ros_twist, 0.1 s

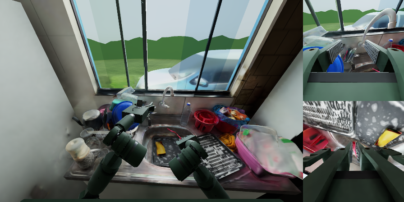R 506 -199 75, 65 -13 -75, -26 89 -38, 9. L 606 31 303, 93 -25 -27, -26 -97 0, 60. Base. Camera 104 0 631, 85 0 -53, 0 -100 0

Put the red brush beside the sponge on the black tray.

right_twist: {linear: {x: -0.013, y: 0.113, z: -0.218}, angular: {x: 0.30, y: 0.23, z: -0.27}}
right_gripper: {position: 0.004}
left_twist: {linear: {x: 0.000, y: 0.000, z: 0.000}, angular: {x: 0.00, y: 0.00, z: 0.00}}
left_gripper: {position: 0.060}
cmd_vel: {linear: {x: 0.000, y: 0.000}, angular: {z: 0.00}}
